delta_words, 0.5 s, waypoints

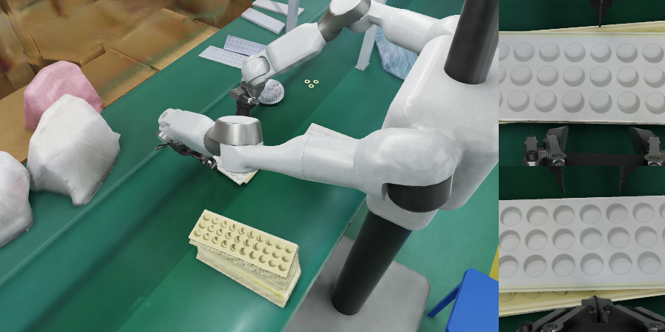R -58 1010 953, -26 92 -29, -75 0 67, 0. L -142 1007 860, 26 92 30, 75 -1 -66, 63. Camera 1031, 0 76 65, 100 0 0

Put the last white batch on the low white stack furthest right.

R left 6 down 5 near 4 tipaway 0 L right 5 down 5 away 6 tipaway 0 close 1
